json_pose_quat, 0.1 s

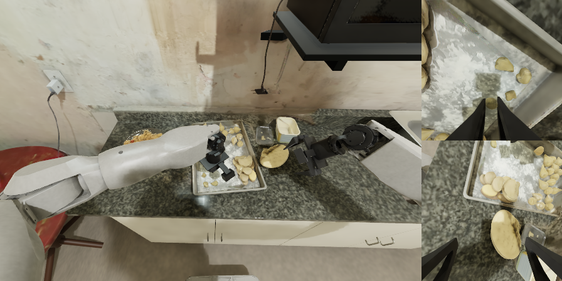R 491 -231 173, 20 49 -85, 89 26 36, 89. L 525 50 58, 0 -1 -100, -57 82 -1, 15. Base. Head 0 50. Camera 163 62 691, 64 0 -77, -1 -100 -1
{"right": {"position": [0.491, -0.231, 0.173], "rotation": [0.056, -0.545, -0.792, -0.268], "gripper": 0.089}, "left": {"position": [0.525, 0.050, 0.058], "rotation": [0.001, -0.299, 0.954, -0.004], "gripper": 0.015}, "base": [0.000, 0.000, 0.000], "head": [0.000, 0.875]}

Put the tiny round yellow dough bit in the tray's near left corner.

{"right": {"rotation": [0.056, -0.545, -0.792, -0.269]}, "left": {"position": [0.524, 0.049, 0.037], "rotation": [-0.001, -0.302, 0.953, -0.001], "gripper": 0.013}, "base": [0.000, 0.000, -0.001], "head": [0.000, 0.877]}
